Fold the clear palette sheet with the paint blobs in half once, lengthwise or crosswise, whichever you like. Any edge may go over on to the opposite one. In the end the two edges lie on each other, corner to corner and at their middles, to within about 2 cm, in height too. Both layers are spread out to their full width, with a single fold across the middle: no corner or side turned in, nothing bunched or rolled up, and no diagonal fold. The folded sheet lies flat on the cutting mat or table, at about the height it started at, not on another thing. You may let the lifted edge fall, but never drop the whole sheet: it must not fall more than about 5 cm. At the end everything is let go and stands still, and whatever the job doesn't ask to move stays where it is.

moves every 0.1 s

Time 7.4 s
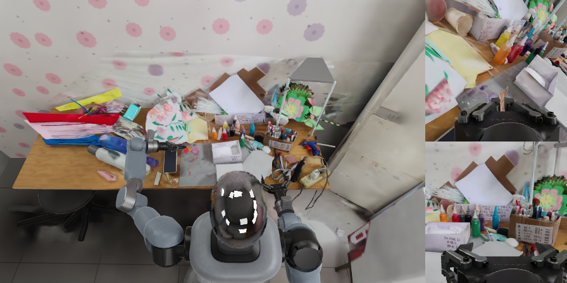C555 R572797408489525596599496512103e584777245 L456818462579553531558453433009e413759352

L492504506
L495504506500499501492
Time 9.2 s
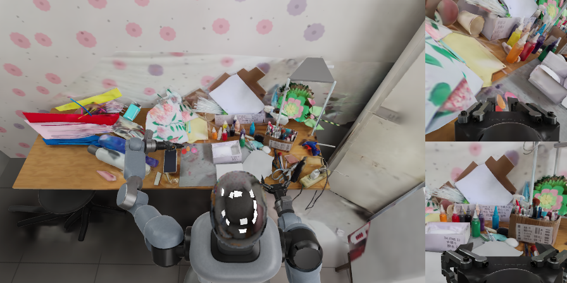C555 R572797408489525596599496512103e584777245 L449821466574556537563462432023e412758352

L483485484512501509509
L488485478512502509506
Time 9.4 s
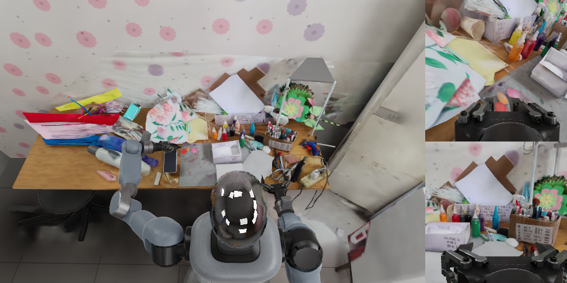C555 R572797408489525596599496512103e584777245 L445818463570558541565472429028e406760343

L490488478510501508500e471499458
L494490482508501505500e478496468
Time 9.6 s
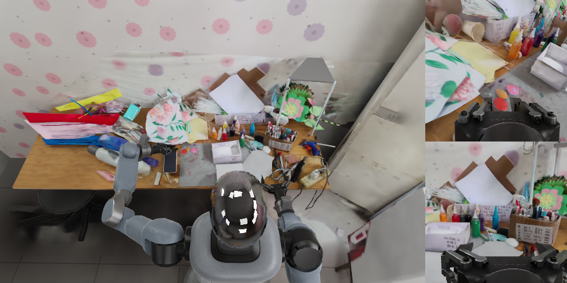C555 R572797408489525596599496512103e584777245 L442816459567558545566480427030e401760336

L495496484506502504500
L495499486504501503500
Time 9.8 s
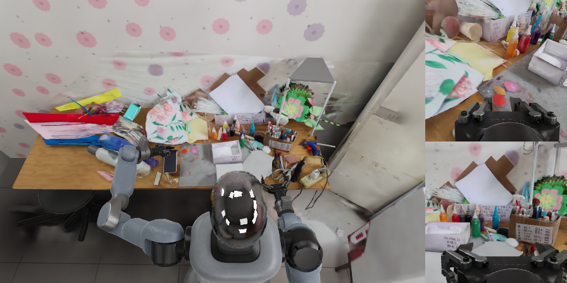C555 R572797408489525596599496512103e584777245 L442816457567559546566484426030e398759332

L495497490503500503500
L496497492503500502500
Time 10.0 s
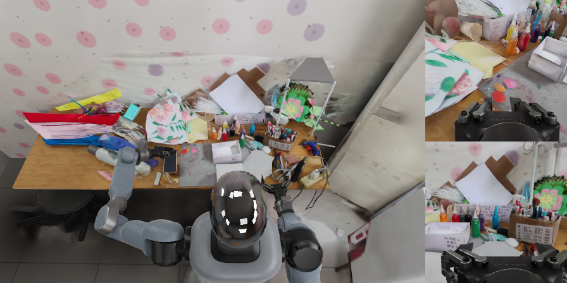C555 R572797408489525596599496512103e584777245 L440815454565559548566487426030e396759328

L497498493503500502500
L496499493502500502500
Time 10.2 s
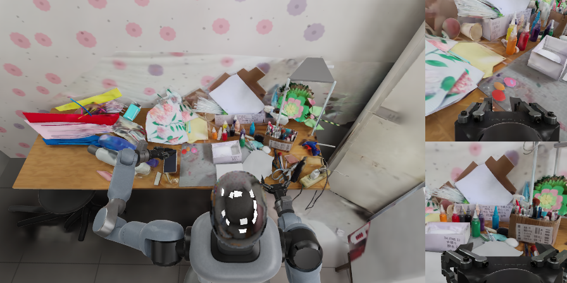C555 R572797408489525596599496512103e584777245 L439815453564559549566490426030e395759326

L497498493502500502500
L496498494503500502500
